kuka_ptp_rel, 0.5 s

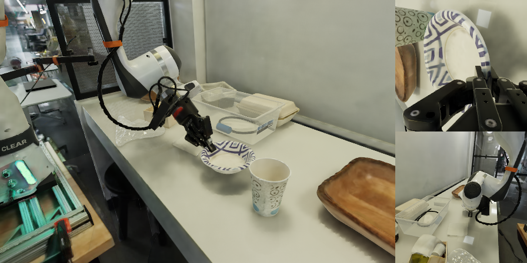R joints -18 24 0 -136 -94 135 64, 441 -269 63, 6 -75 -66, -6 66 -75, 10. Camera 36 -701 428, 57 68 -46, 75 -66 -6

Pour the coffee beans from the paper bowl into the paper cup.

PTP_REL {A1 0.11, A2 2.15, A3 -0.12, A4 0.96, A5 -1.14, A6 -0.06, A7 1.64}
GRIP(10.1)
